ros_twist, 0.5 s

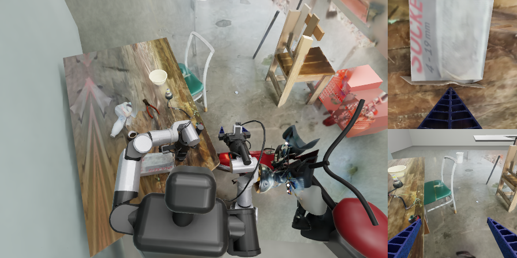R 534 -221 191, 96 14 -25, 15 -99 0, 103. L 394 86 27, -10 33 -94, 97 26 -1, 0. Camera -119 -34 1185, 53 2 -85, 6 -100 2

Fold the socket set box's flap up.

right_twist: {linear: {x: 0.000, y: 0.000, z: 0.000}, angular: {x: 0.00, y: 0.00, z: 0.00}}
right_gripper: {position: 0.103}
left_twist: {linear: {x: 0.012, y: -0.043, z: 0.089}, angular: {x: 0.02, y: 0.01, z: 0.01}}
left_gripper: {position: 0.044}
